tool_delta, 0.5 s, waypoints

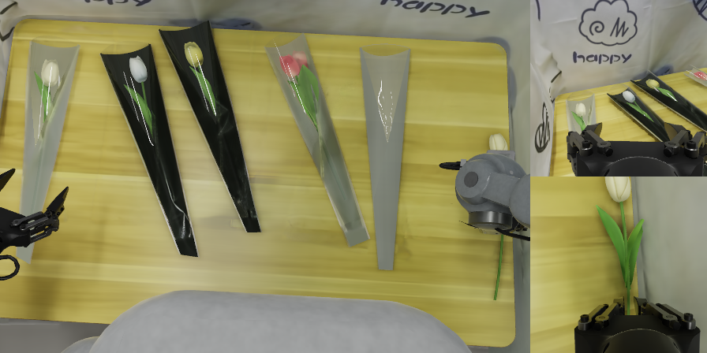R 440 1103 170, 38 92 -5, 91 -39 -12, 17. L -344 889 210, 27 57 78, 95 0 -33, 89. Camera 1122, 0 97 24, 100 0 0

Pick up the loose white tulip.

R500500506500500500499
